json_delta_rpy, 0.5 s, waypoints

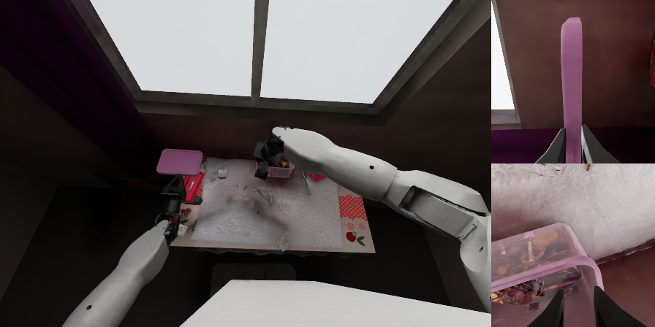R 559 -10 142, 13 17 -98, 28 94 20, 22. L 477 322 147, 100 -5 -1, -1 0 -100, 11. Base. Head 0 62. Camera 160 60 878, 47 0 -89, 1 -100 1

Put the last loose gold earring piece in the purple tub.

{"right": {"position": {"x": -48.3, "y": 53.0, "z": -39.1}, "rotation": {"roll": -7.7, "pitch": 7.0, "yaw": -12.8}, "grip": 0.25}, "left": {"position": {"x": 0.0, "y": -0.1, "z": -0.1}, "rotation": {"roll": 0.1, "pitch": 0.0, "yaw": -0.1}, "grip": 0.00}, "head": {"pan": 0.0, "tilt": -0.1}}
